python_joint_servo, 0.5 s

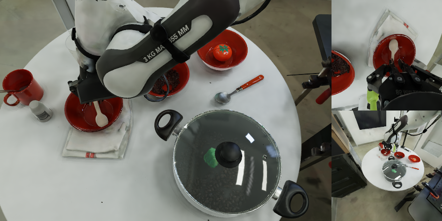R joints -5 74 3 -60 8 150 54, 813 -26 71, 27 12 -96, 86 42 30, 24. Camera 580 302 667, 5 -46 -89, -100 -7 -2
arm.servo_j([-0.086, 1.300, 0.051, -1.054, 0.133, 2.617, 0.936])
arm.gripper.move(0.024)

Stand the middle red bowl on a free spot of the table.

arm.servo_j([-0.291, 1.015, 0.223, -1.618, 0.204, 2.944, 0.716])
